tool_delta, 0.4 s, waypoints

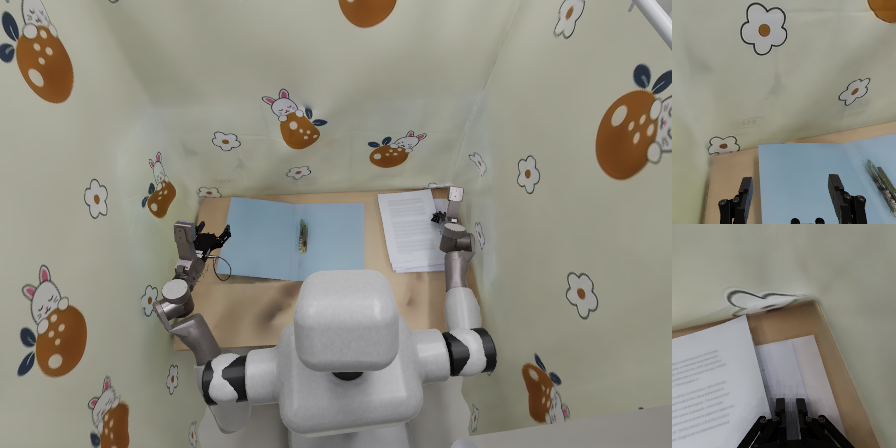R 367 1194 765, 11 64 76, 98 6 -19, 10. L -384 951 575, 14 28 95, 99 3 -15, 70. Camera 1212, -2 85 52, 100 3 0

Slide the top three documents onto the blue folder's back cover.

R498498499501499496512
